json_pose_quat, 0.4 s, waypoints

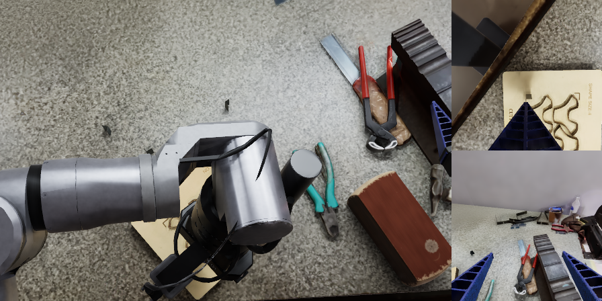R 441 -315 257, 92 28 -28, 28 -96 -3, 103. L 270 38 53, -23 26 -94, 76 65 0, 1. Camera 200 6 819, 30 -1 -95, -3 -100 0
{"right": {"position": [0.441, -0.315, 0.257], "rotation": [0.095, -0.792, -0.106, -0.594], "gripper": 0.103}, "left": {"position": [0.270, 0.038, 0.053], "rotation": [0.160, -0.411, -0.895, -0.071], "gripper": 0.001}}

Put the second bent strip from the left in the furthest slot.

{"left": {"position": [0.270, 0.038, 0.050], "rotation": [0.161, -0.412, -0.894, -0.071], "gripper": 0.000}}
